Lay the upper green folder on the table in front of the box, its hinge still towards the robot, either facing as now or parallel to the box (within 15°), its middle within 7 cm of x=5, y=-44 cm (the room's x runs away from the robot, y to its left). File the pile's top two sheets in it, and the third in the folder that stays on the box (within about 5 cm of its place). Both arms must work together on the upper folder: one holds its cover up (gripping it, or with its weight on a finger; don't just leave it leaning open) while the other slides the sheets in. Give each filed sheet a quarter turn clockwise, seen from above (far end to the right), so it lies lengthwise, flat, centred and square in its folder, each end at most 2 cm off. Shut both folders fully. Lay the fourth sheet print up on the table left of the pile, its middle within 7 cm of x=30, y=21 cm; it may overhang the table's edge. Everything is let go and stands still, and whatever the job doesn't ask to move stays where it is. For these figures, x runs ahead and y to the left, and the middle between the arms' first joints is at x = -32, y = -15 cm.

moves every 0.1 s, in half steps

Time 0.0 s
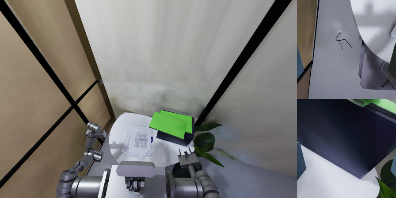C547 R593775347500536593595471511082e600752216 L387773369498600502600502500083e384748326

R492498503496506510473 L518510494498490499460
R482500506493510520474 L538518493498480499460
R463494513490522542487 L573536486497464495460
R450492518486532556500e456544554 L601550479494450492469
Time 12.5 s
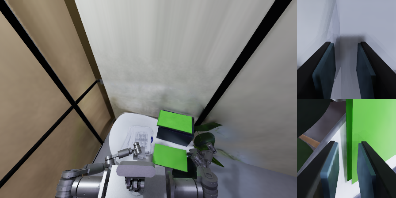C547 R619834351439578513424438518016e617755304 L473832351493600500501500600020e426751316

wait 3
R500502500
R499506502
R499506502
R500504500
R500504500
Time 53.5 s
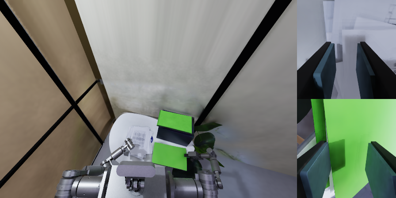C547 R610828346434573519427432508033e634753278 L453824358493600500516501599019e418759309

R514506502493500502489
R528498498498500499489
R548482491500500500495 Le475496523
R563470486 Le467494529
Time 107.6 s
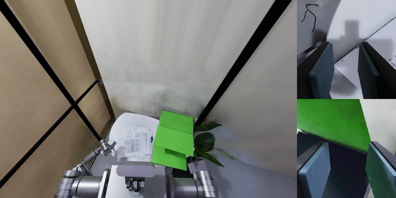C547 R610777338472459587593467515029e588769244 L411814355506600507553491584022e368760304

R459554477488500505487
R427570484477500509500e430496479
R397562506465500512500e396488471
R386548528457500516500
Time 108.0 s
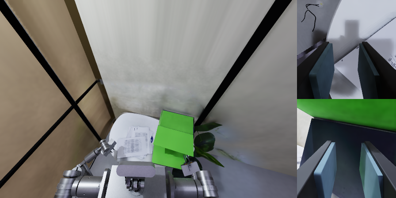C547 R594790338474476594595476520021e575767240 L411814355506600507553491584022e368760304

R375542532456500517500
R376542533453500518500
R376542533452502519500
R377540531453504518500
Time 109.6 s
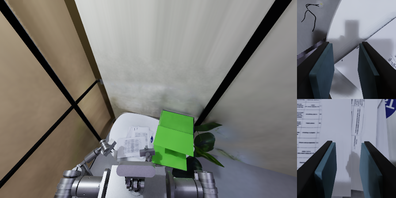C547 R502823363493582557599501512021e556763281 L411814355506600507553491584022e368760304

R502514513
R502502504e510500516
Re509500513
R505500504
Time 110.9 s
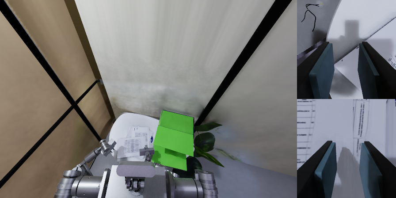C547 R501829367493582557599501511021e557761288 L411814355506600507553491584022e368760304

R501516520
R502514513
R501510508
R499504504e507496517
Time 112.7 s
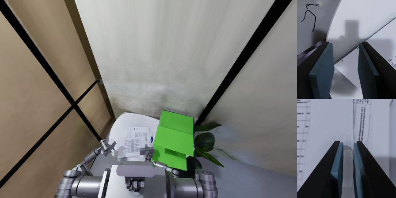C547 R501830369492582557599501512008e559760293 L411814355506600507553491584022e368760304

R494450492500500503492
R487422484499500504492e521502513
R475404473499500510492e519500514
R469394468500500513492
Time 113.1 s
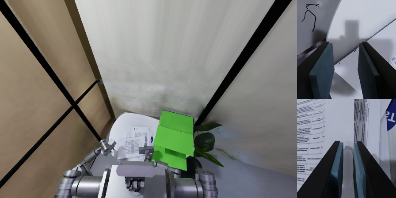C547 R498813365489582557599505511008e561760295 L411814355506600507553491584022e368760304

R468390467498500514492
R472386471500500513492
R479382484500502513492
R484380497500506513492e479470545
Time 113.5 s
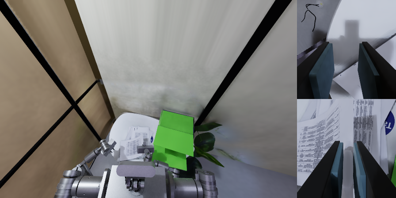C547 R494789360483581555599514509008e558758297 L411814355506600507553491584022e368760304

R491378513501508511492e479458564
R497376524502506510492
R502378528501508508492
R504378532501510508492e505410613
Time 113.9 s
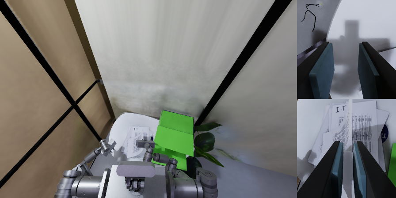C547 R493764364481581556598521503008e555746313 L411814355506600507553491584022e368760304

R520380541503510508492e513414596
R536386544503510508492
R566418543500510506492
R590444546500508503492e559470545
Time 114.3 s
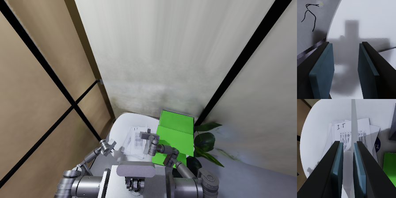C547 R504744372481580557597526497008e560734326 L411814355506600507553491584022e368760304

R607470545502508501492e581488538
R615484544503508500492
R616496543500508500492
R616496543500508500492
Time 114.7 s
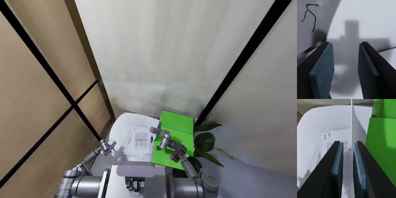C547 R528741381484579559596526491008e577733331 L411814355506600507553491584022e368760304

R618496541500508500492
R618496541500508500492
R616498540500508500492
R615502539500508500492e560514486
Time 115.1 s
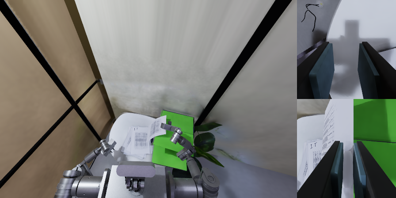C547 R552740390487579560596526487008e594734331 L411814355506600507553491584022e369760304

R610512535500508497492e551518481
R604520529498510496492
R604526527500510494492 L518502500500494500500
R601530524498508493492 L537504500499488502500
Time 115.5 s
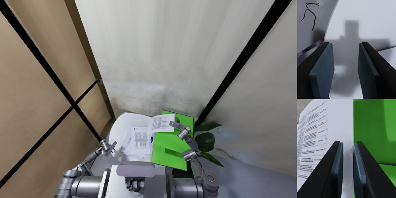C547 R574744396493580560596523481008e605737326 L414814355505600507550491586022e372761304

R601536521497508492492 L571506498497480503500
R598536521498510493492 L598508497496474505500
R596538520498510493492e535514472 L612510496496474505500e623514508
R595538519497508492492e531512474 L612510496497472503500e622506505
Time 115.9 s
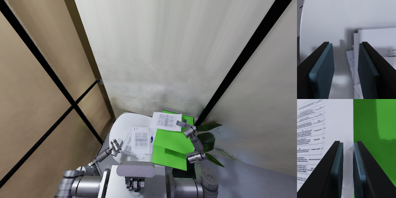C547 R594752401501581559595517475008e615739321 L433816355500600505533495594022e392763307

R586538514497506492492 L613510495496470502500
R580538508498504490492 L610510495496472505500
R574540503496502489492 L609508496496472505500
R568540501495502488492 L610508498496472505500
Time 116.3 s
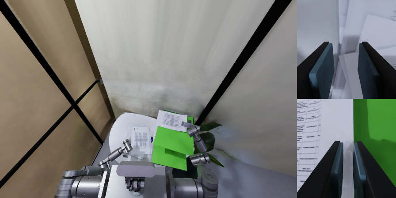C547 R610760403508582557596509473008e621740316 L456819354496600501511499599022e414760309

R562538498498502487492 L600514497496474505500
R561538497498502487492 L590520496497476503500e557448544
R545530497497500492492 L552524498499486502500e520464541
R530520496497500495492 L512522505
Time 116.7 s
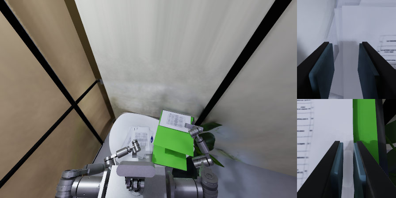C547 R621767403515582556596502472008e625741312 L471823354494600499497500600022e425752315

R514508499 L503514500
R503502500
hold
hold
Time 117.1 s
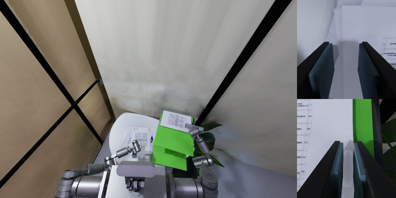C547 R622768403515582555596501472008e625741311 L471825353493600499497501600022e425752315

R502500501500500500514 L497512500
R500500500500500500514 L493524502
R500500500500500500508 L492532501
L493536499
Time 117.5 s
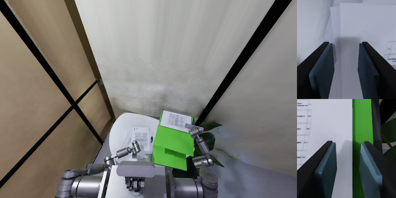C547 R622768403515582555596501472021e626741312 L470830354494600499497500600022e425753315

R500484500 L494528498
R500468500 L496520499
R503450481497498519500 L499510502
R506436460494494537500
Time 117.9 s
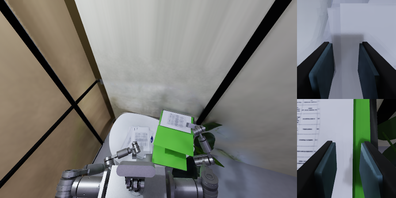C547 R622761400506585553596509474021e628739312 L470833353494600499497501600022e425753315

R515456437494494559533 L500500500499500502478
R515486418494492574533 L500500500499500502478
R520500409494496580519 L500500500500500500492
R520498409496500581500 L500500500500500500493
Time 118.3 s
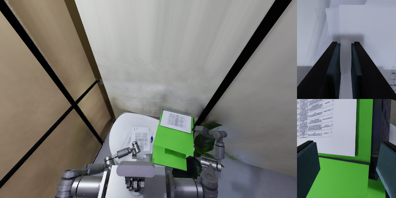C547 R624757383457576549578558478054e637740300 L470833354493600499497501600009e425752315

R520498406500506579500 L500500500500500500492
R520498406503510579500
R522500405506518579500
R522500405509524579500
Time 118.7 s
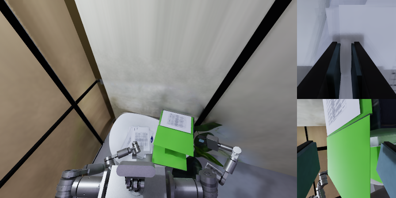C547 R628755363427538557530592476054e637750281 L470833354493600499497501600009e425752315

R513510405511532573500
R503516410514538570500
R483530416514548563500
R468540424514554557500
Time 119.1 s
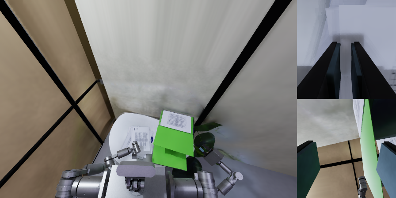C547 R627759345440495580476596487054e615765259 L470833354493600499497501600009e425752315

R444548436513554549500
R430550450513556540500
R420532479506534524476
R421512506501510511476e410488467
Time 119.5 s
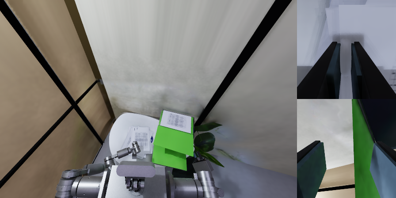C547 R613767338470479593453588505038e578770247 L470833354493600499497501600009e425752315

R444500513500502503489e461488472
R462504507
R483502504
R496500502
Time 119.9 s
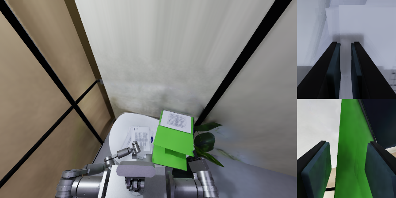C547 R607767339471478593452588505032e573769244 L470833354493600499497501600009e425752315

hold
hold
R500482503493492505495 L500492500
R500464506487486509495 L500482500
R502444513480480511500 L478472507
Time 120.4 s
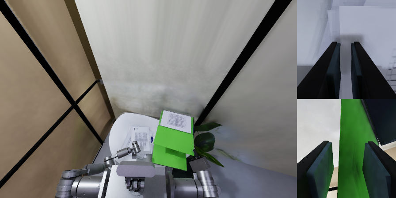C547 R607761340465484592447585495027e579769243 L469830354493600499497501600009e424753315

R501432520476476516500 L457464516
R503426527476476519500e605492488 L424478530501498498493e449522495
R505426534473476522500e622488500 L403492538e435524496
R507430543472476526500 L394498537500496497493
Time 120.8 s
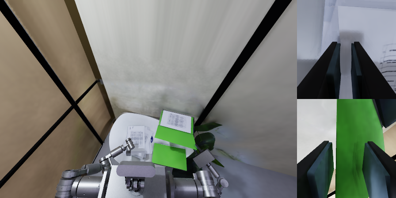C547 R607746347450494587436570468027e600767243 L452826360494600499496500600009e412757315

R511428555474476527500 L394496540
R514434563474480530500 L394498543500496497493
R516440570475482532500 L394500543
R517448575476486534505 L395502542500498497493
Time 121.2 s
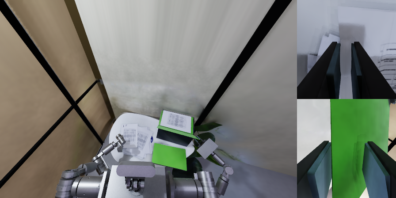C547 R610733360439497579428544447028e621763257 L430826368497600499495501600009e397757318

R520454578477490536505 L397504540
R519464582477492536500 L395508542501496498493
R520472586476494537500 L397510543
R523484586476500537500 L399512540500498497493
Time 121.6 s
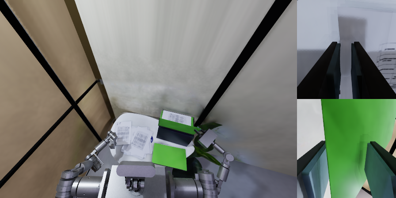C547 R614727378436493577423512437031e631757273 L409828377499600499493501600009e384754320

R525492585476502537500 L399512540
R524502582473504535500 L421522530500496500493
R524508582468506531500 L446534519
R524520579468510528500 L471528509
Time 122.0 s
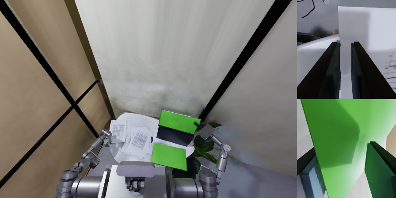C547 R619728396441495581422478442031e633753286 L395834383500600499492501600009e378751323

R524528576468512525500 L485518503
R522538572468512525505 L494510500501500498514
R521542571468512525505 L498502499500500500515
R517548563468514522500 L500500500500500500508
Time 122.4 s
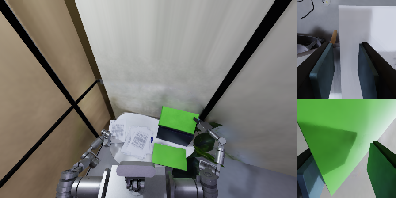C547 R625737411449506586424450459036e633748294 L393835383500600500492500600022e378751323

R515552556467514519500
R516554543469514518500 L500490497
R518552537470516516500 L498478496
R516554530473514513500 L499452486
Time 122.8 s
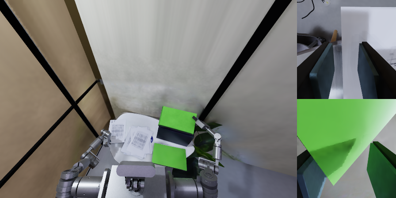C547 R629749420457521588428433481036e633745300 L394831382500600500492500600022e376751322

R516554524474514512500 L500432476e487514475
R514550517475512507495 L499422462500500500508e485520468
R511546515478510507495 L499418452500500500508
R509538511482510506500 L498418448
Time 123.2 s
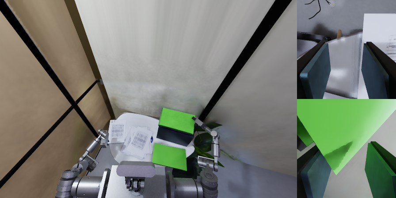C547 R632760424464534587432426500032e633743304 L393814373499600499492501600030e373754316

R508532507483508504500 L498420448
R503526505487506502500 L500440460
R502522504490506502500 L500460476
R508518499496502502500 L499482489
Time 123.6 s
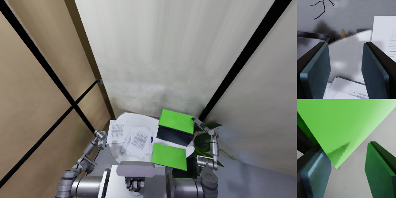C547 R632765425467541585434426509032e632742305 L393803366500600499492500600030e370755313

R515512497 L500496497
R521506494
R525504493
R529486482
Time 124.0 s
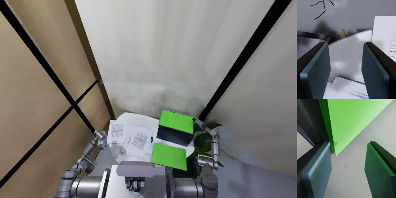C547 R636766423466540585434425509031e633741304 L393803366500600499492501600030e370755313

R532470472
R520456440
R502448415
R491452400
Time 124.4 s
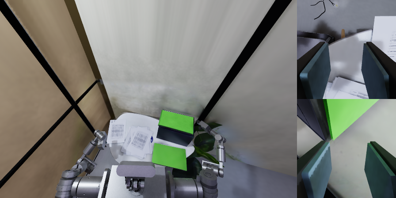C547 R639756410466540585435425509031e640743292 L393803366500600499492501600030e370755313

R483450398
R484458415
R488468431
R495484464
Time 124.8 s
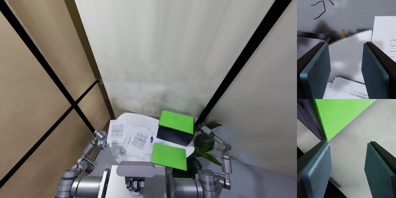C547 R636747394466540585434425509031e644744277 L393803366500600499492501600030e370755313

R499498489
hold
hold
hold
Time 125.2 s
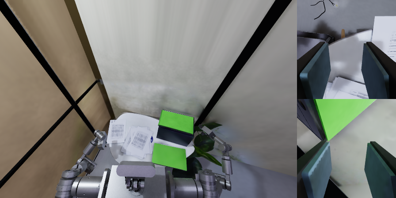C547 R636747393466540585434425509031e644744276 L393803366500600499492501600030e370755313

hold
hold
hold
hold
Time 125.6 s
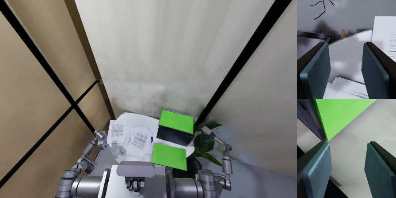C547 R636747393466540585434425509031e644744276 L393803366500600499492501600030e370755313

hold
hold
hold
hold
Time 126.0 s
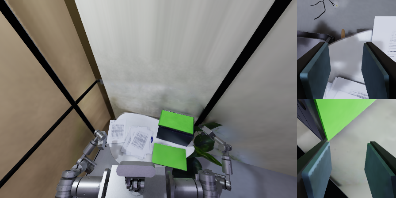C547 R636747393466540585434425509031e644744276 L393803366500600499492501600030e370755313

hold
hold
hold
hold
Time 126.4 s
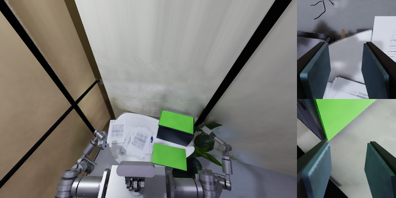C547 R636747393466540585434425509031e644744276 L393803366500600499492501600030e370755313

done
